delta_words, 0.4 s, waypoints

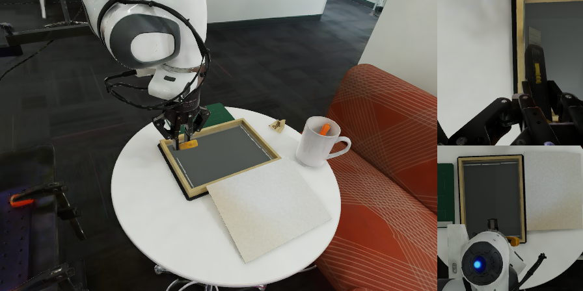R -51 452 499, -1 100 -1, 89 2 46, 25. Camera 551, 6 67 74, 100 -9 0

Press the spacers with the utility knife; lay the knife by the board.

R right 16 up 4 near 38 cw 10 tipright 1 close 25
